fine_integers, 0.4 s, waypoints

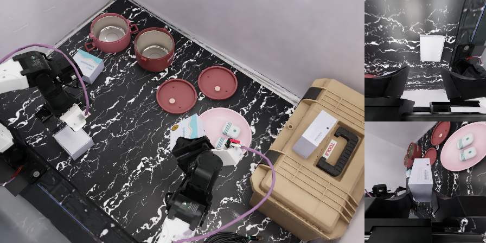R 308 -140 224, 72 55 -42, 8 -67 -74, 46. L 182 230 124, -2 -32 -95, -100 8 -1, 91. Camera -17 -356 1131, 37 27 -89, 63 -77 3
30841,-14037,22369,-21215,3203,-9473,4620,18189,22957,12365,19618,-21233,3243,9147

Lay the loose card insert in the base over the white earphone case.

28387,-10652,16254,-20370,3896,-6344,4065,18168,23499,13936,19441,-21204,3216,9220
